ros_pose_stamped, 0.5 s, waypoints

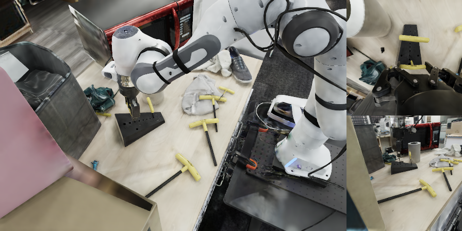R 642 202 109, 6 6 -100, -74 67 -1, 80. Camera 246 659 824, 26 -56 -79, -90 -43 0
pose: {position: {x: 0.6416, y: 0.2018, z: 0.1089}, orientation: {x: -0.405, y: 0.913, z: 0.013, w: 0.040}}
gripper: {position: 0.0797}

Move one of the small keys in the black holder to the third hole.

pose: {position: {x: 0.6453, y: 0.2025, z: 0.1078}, orientation: {x: -0.404, y: 0.914, z: 0.011, w: 0.033}}
gripper: {position: 0.0695}
